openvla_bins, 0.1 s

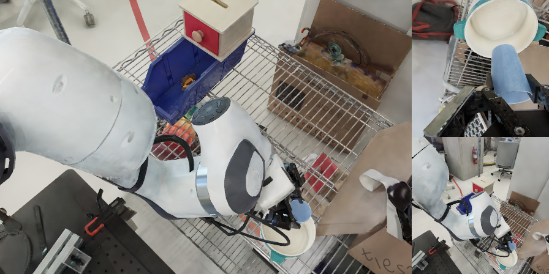R 191 160 795, 54 59 61, 36 -81 47, 47. Camera 925, 0 -49 -87

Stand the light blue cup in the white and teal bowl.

128 131 134 128 129 128 21
